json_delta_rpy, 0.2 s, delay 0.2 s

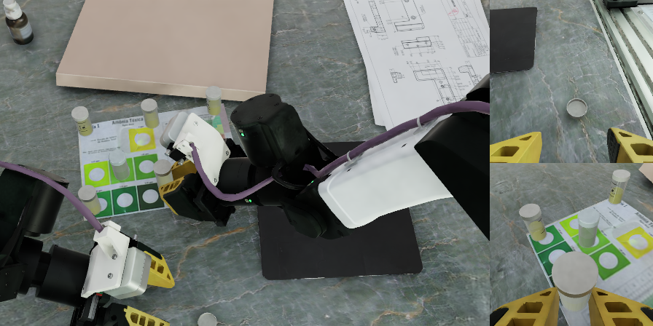R 295 88 46, 27 83 -49, 94 -33 -3, 19. L 137 89 48, -8 -89 -45, -100 9 0, 44. Camera -112 2 711, 55 -1 -83, 0 -100 1

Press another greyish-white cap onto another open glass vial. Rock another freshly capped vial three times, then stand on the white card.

{"right": {"position": {"x": 0.0, "y": 0.3, "z": -4.9}, "grip": 0.00}, "left": {"grip": 0.46}}
